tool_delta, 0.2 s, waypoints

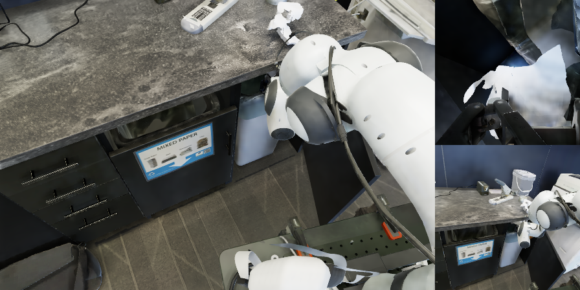R 214 832 842, 6 17 98, -68 73 -9, 56. Camera 685, 0 85 52, 100 0 0

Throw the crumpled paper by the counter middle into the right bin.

R502499510502497500468
